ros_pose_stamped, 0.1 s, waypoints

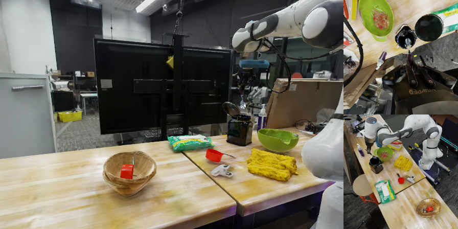R 541 -329 315, 23 -19 -96, 65 76 1, 14. Camera -55 590 352, 80 -57 -19, -58 -82 1
pose: {position: {x: 0.5413, y: -0.3293, z: 0.3148}, orientation: {x: 0.340, y: 0.928, z: -0.049, w: 0.141}}
gripper: {position: 0.0139}

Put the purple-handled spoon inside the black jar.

pose: {position: {x: 0.5503, y: -0.3335, z: 0.3128}, orientation: {x: 0.335, y: 0.930, z: -0.050, w: 0.145}}
gripper: {position: 0.0001}
